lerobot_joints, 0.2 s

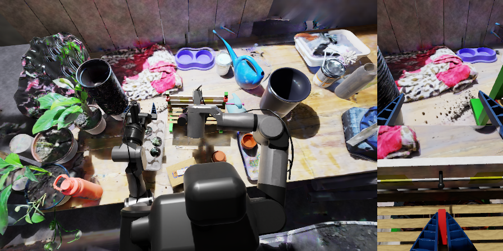R joints -101 -41 77 -97 -62 85 0, 500 -38 181, 57 -7 -82, -12 -99 0, 10. L joints -21 9 12 -129 -162 -66 -85, 535 222 237, 96 -13 -23, -13 -99 0, 101. Camera 19 30 1137, 39 -2 -92, -9 -100 -2
{"right_j1.pos": -101.2, "right_j2.pos": -41.2, "right_j3.pos": 76.9, "right_j4.pos": -96.6, "right_j5.pos": -62.1, "right_j6.pos": 85.0, "right_j7.pos": -0.2, "right_grip.pos": 10, "left_j1.pos": -21.3, "left_j2.pos": 8.7, "left_j3.pos": 11.8, "left_j4.pos": -129.0, "left_j5.pos": -162.2, "left_j6.pos": -66.1, "left_j7.pos": -85.4, "left_grip.pos": 100}

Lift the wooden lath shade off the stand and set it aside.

{"right_j1.pos": -101.6, "right_j2.pos": -41.3, "right_j3.pos": 76.5, "right_j4.pos": -96.5, "right_j5.pos": -62.8, "right_j6.pos": 85.3, "right_j7.pos": -0.6, "right_grip.pos": 0, "left_j1.pos": -21.3, "left_j2.pos": 8.7, "left_j3.pos": 11.8, "left_j4.pos": -129.0, "left_j5.pos": -162.2, "left_j6.pos": -66.1, "left_j7.pos": -85.4, "left_grip.pos": 100}
